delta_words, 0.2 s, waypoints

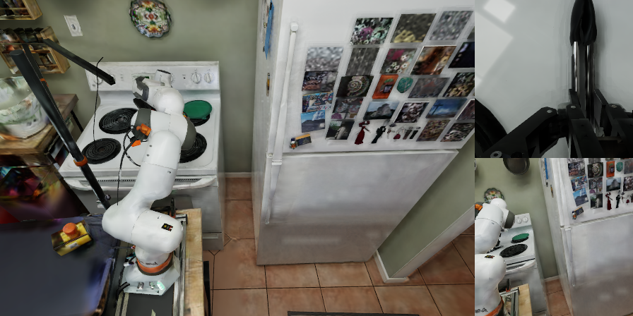R -471 907 1078, -34 91 -25, -59 0 81, 20. Camera 925, 0 72 70, 100 0 0

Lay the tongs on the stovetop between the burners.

R right 1 up 1 near 1 tipaway 0 open 40
